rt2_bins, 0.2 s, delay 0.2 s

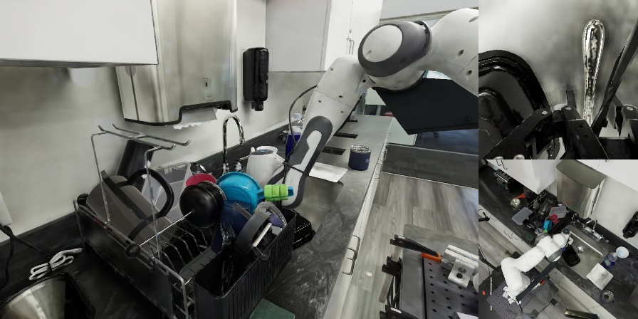R 600 7 -124, 3 8 -100, 62 78 9, 35. Camera 256 568 437, 54 -77 -34, -82 -57 -1

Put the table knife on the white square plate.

0 128 128 128 128 128 129 153
